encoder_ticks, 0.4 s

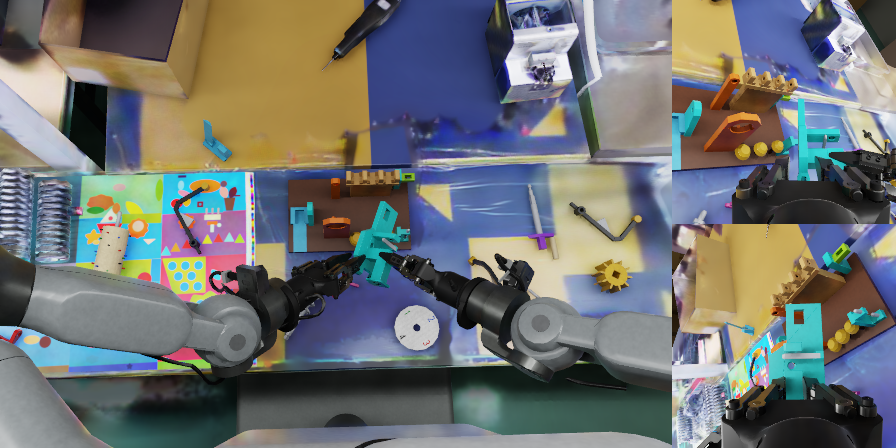R joints 6 16 -92 128 138 17 2, 337 -69 174, 49 64 -59, -24 -55 -80, 20. L joints 158 47 -70 -123 -117 -31 -19, 339 -14 172, 49 -64 -59, -26 -76 60, 30. Camera 136 23 1135, 26 -1 -96, -3 -100 0
2116,2234,1000,3501,3621,2241,2076,20,3843,2577,1256,644,713,1693,1830,30

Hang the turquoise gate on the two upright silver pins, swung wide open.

2116,2234,1000,3501,3621,2241,2076,0,3851,2588,1250,654,708,1691,1830,0
